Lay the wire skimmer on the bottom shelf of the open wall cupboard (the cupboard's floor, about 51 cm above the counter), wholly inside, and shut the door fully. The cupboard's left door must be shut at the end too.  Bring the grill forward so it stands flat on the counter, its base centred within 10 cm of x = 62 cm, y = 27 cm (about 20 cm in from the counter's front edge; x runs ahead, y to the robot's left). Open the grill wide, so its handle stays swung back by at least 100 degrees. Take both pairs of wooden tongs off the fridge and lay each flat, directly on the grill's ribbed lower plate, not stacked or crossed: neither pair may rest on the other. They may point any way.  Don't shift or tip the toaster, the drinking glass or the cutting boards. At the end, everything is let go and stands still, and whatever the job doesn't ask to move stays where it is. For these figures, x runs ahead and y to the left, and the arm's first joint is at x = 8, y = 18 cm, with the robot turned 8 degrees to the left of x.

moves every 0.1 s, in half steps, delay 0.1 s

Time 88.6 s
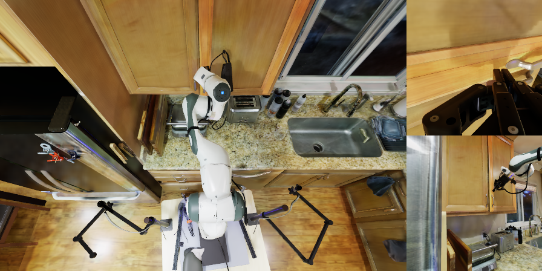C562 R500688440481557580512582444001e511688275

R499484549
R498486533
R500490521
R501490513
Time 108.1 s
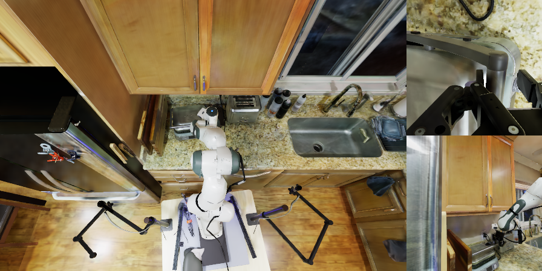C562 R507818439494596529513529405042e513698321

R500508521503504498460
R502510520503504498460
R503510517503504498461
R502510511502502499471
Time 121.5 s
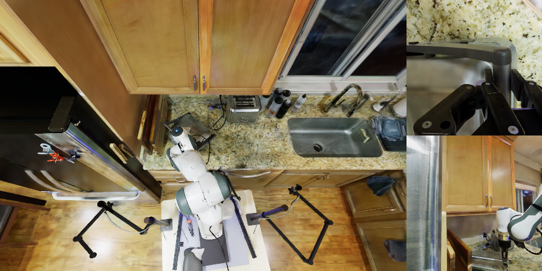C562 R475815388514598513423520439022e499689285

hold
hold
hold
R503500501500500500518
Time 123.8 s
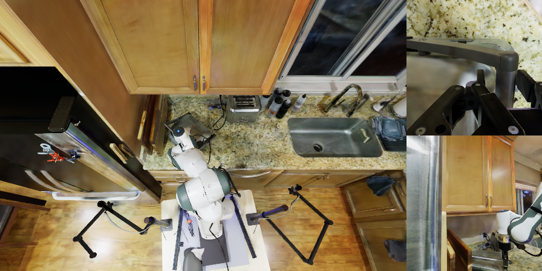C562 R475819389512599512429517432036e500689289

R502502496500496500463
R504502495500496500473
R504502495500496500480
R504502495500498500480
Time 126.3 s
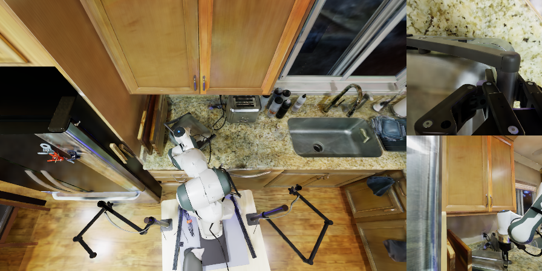C562 R475819389511599512430517430020e500689288

R534412531505500493490
R544396539507500492490
R549388548510500490490
R551386552510500490490
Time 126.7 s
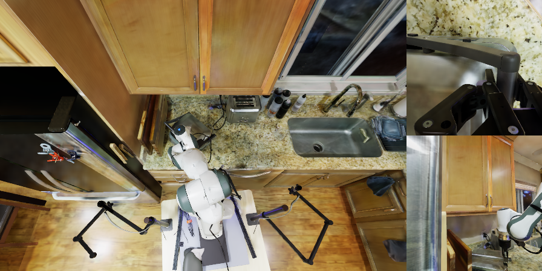C562 R478813391513598513431519430020e500689286

R553388555512502489490
R553396555512502489490
R553402555512502489490
R553408555512502489490
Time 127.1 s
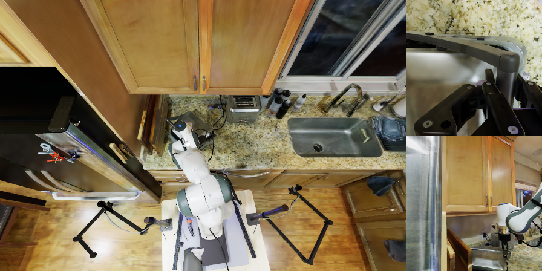C562 R481807394515598515431521431020e501688283

R553412555512502489490
R554416557512502489490
R555418558512502489490
R556420560512502489490
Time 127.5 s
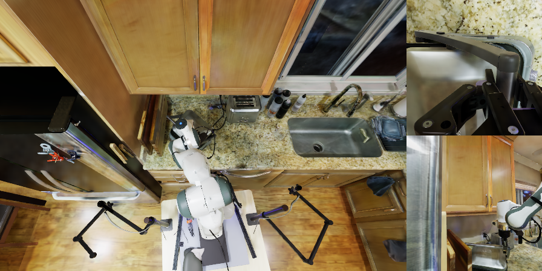C562 R484801397517597517432524431020e501688281

R556422560512502489490
R558424561512502489490
R559426563514502488490
R560426564514502488490
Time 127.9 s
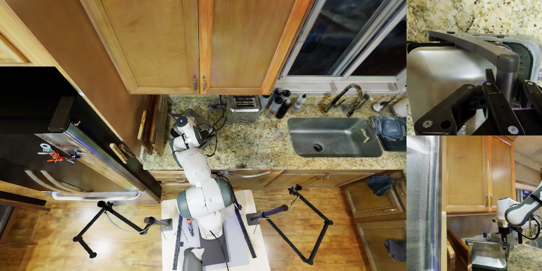C562 R487797400519596519432527431020e501688280

R561428566514502488490
R561432566513502486490
R563434565513502486490
R564436567514502485490
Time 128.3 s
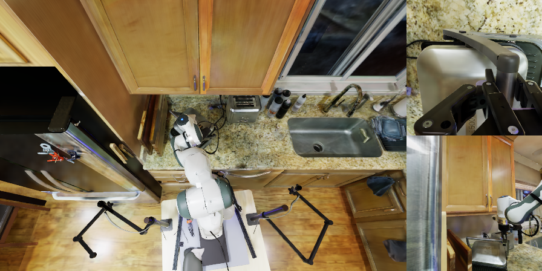C562 R491792404522595523434532432020e501688280

R565438569514502485490
R567440572514502485490
R570442573514504485490
R573442578516504484490
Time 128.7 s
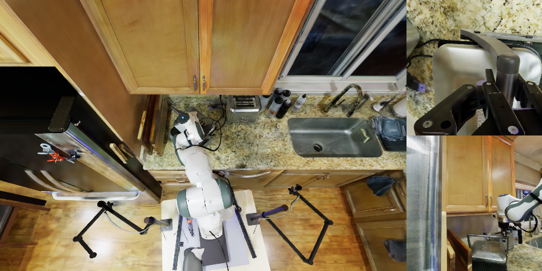C562 R497788409527593527436538433020e501688281

R576444583517504485490
R582446589519506484490
R586450593520506483490
R587454595522504482490
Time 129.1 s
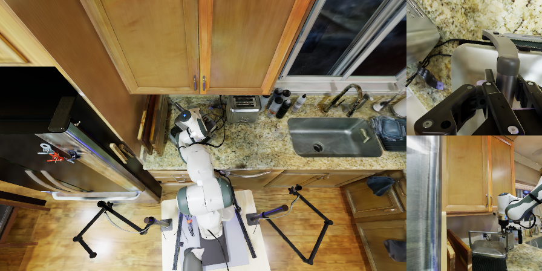C562 R504784415531589532439545435020e501688283

R586460596523504484490
R583466595522502487490
R580472594522502487490
R580478594523502489490
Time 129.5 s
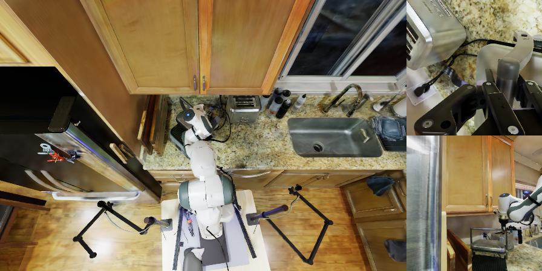C562 R514780425537583541443555439020e503688288

R579482595523502489490
R578488594520502491490
R575494593519500493490
R576500595518500494490
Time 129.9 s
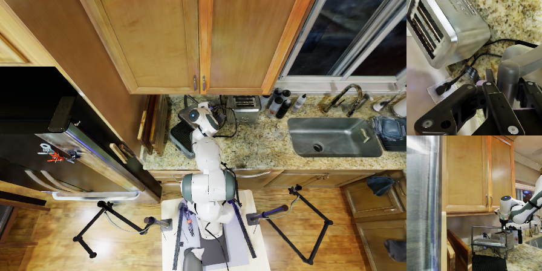C562 R525780435541577550448564444020e506689295

R577506596519498496490
R577514596519498496490
R575520597519498496490
R572530592514498496490
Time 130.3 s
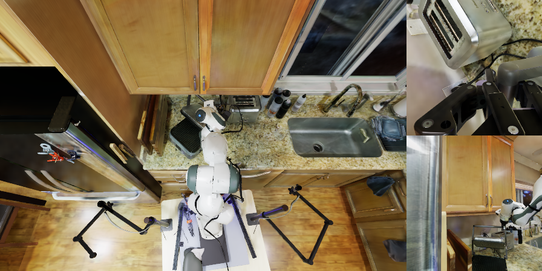C562 R533781444541572556451570448020e510691302

R569536587509500499490
R560540579505502501490
R553540571
R542538561505502501490
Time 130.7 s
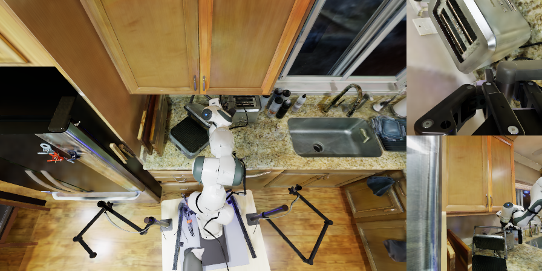C562 R543785454542570559452572449020e516694312

R533536553506502503490
R526532545506502503490
R521530541505502504490
R518528538505502504490
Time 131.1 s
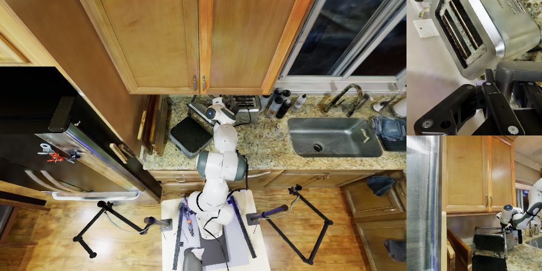C562 R547789458542569559453572449020e519697317

R516528535505502504490
R510522529505502504490
R505518525505502504490
R500514521505502504523
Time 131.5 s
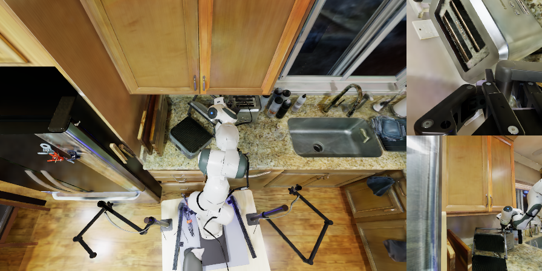C562 R549791460542569559453572449020e520698320

R499510519505502504523
R498510517505502504523
R495504519506502506515
R497496518507504505506
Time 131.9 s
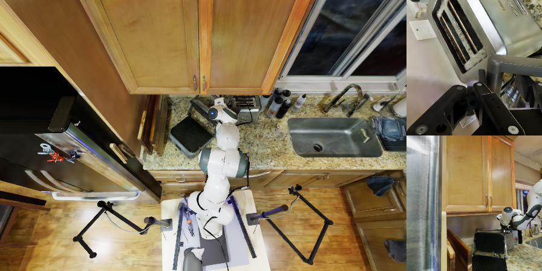C562 R549793460541569559453572449043e521699321

R498492520506504503500
R497490518506502503500
R496492516
R494494513
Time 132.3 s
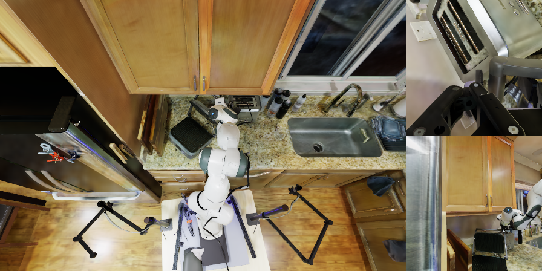C562 R550792461542568560451572451043e521699321

R492498509
R491500505
R494500501
hold
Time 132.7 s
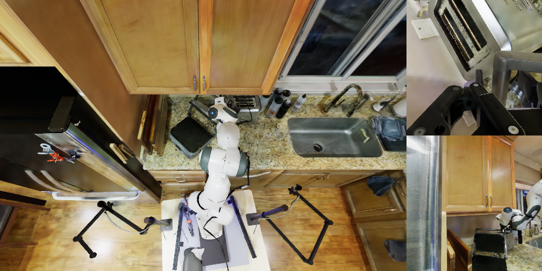C562 R549792462541568561451572452043e521700322

hold
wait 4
R491482484495500503500
R482466469492500507500
R460440442484498512500
